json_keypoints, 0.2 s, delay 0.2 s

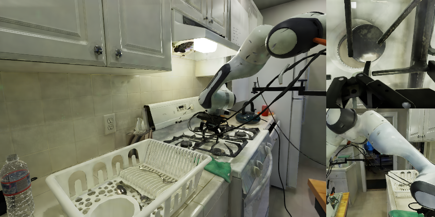R 562 -412 40, 13 -3 -99, 96 -23 13, 85. Camera 397 534 385, 44 -88 -15, -89 -45 -3
{"arm": {"points": [546.8, -408.1, 158.9, 511.5, -400.1, 33.1, 612.3, -424.5, 46.8]}}

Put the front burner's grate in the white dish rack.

{"arm": {"points": [545.7, -407.9, 172.7, 529.9, -404.2, 49.6, 591.8, -419.9, 58.0]}}
